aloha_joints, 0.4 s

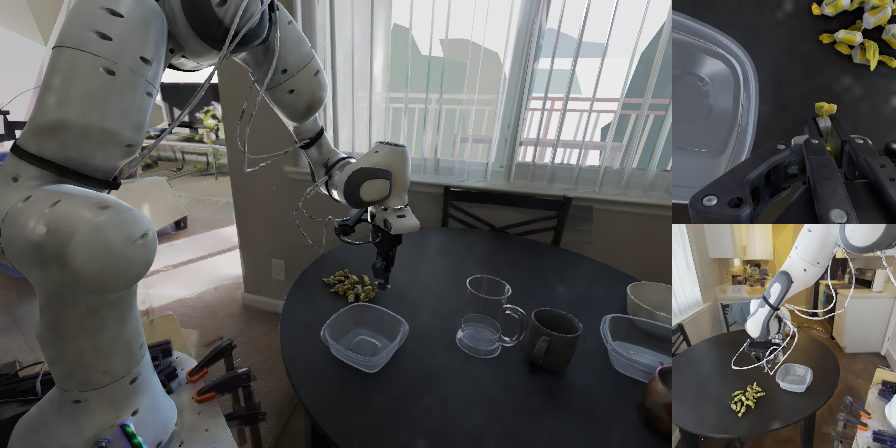R joints 27 31 -20 -119 17 147 54, 578 69 89, -1 -1 -100, 85 53 -1, 13. Camera 46 -496 584, 52 76 -40, 82 -57 0
[0.473, 0.534, -0.341, -2.078, 0.305, 2.560, 0.942, 0.15]

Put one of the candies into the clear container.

[0.440, 0.368, -0.345, -2.328, 0.269, 2.663, 0.742, 0.00]
